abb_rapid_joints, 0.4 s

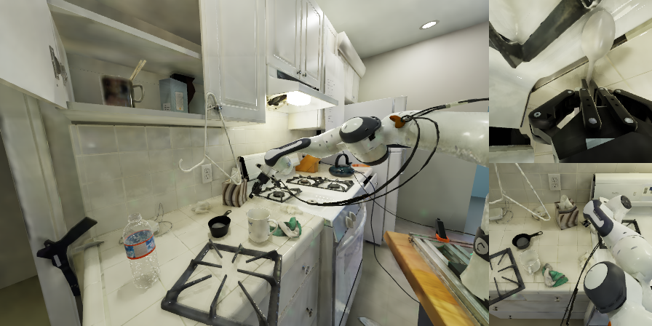R joints -50 77 40 -52 -7 137 -69, 782 -335 15, 49 32 -81, -52 85 1, 6. Camera 375 531 376, 45 -88 -15, -89 -45 -3
MoveAbsJ [-49.7,77.3,40.0,-52.2,-6.6,137.2,-69.4], vmax, fine, tool0;
g_MoveTo 5.8;

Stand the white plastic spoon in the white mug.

MoveAbsJ [-52.3,71.8,40.1,-58.7,-6.5,137.9,-67.9], vmax, fine, tool0;
g_MoveTo 0.0;
